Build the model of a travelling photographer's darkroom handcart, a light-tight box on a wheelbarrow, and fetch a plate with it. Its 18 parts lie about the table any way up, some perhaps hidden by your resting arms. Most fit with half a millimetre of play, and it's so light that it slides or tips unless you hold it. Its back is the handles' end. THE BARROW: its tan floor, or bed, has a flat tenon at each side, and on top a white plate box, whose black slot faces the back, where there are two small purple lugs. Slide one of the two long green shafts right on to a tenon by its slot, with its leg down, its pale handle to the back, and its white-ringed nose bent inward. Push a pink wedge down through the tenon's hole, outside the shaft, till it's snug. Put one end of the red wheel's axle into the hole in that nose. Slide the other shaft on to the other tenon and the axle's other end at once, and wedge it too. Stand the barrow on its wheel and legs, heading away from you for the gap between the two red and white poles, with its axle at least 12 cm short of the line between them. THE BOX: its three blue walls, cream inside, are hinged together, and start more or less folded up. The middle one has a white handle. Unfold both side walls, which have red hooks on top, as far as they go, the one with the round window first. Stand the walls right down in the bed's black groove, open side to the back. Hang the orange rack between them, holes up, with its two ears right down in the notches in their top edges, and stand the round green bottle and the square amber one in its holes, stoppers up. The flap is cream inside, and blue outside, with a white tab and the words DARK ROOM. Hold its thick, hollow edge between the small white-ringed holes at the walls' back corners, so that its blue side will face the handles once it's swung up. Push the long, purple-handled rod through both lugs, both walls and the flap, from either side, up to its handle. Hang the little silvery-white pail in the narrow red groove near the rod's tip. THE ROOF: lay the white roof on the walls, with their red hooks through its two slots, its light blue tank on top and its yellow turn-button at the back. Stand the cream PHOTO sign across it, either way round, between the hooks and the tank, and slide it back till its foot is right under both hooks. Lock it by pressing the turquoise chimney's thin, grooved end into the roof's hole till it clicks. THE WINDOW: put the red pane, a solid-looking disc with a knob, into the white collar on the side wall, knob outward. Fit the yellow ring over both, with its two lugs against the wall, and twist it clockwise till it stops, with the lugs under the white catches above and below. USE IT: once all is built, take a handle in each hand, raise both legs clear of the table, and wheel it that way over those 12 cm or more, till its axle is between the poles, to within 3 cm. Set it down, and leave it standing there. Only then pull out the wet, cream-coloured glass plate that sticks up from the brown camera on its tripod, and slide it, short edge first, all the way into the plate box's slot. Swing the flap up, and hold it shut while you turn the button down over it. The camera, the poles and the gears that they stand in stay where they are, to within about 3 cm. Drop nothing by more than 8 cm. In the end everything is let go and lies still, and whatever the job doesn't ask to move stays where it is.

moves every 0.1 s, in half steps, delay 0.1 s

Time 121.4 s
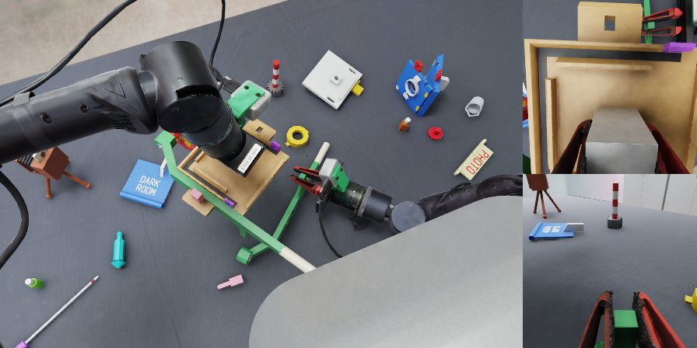C566 R515683328413515547548500588012 L487633312514597519581500441032

R502450527510480491490
R505458556509468482490
R507466578509460478490
R517462602503466471490
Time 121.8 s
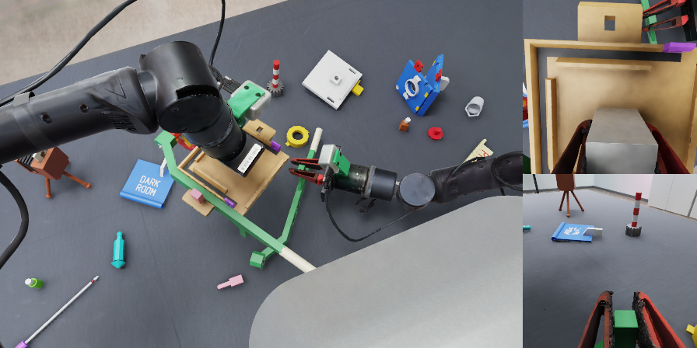C566 R514675330406521528528495596012 L487633312514597519581500441032

R523458604496470473490
R511458565494486483490
R518468563492498471490
R523472561484496459490
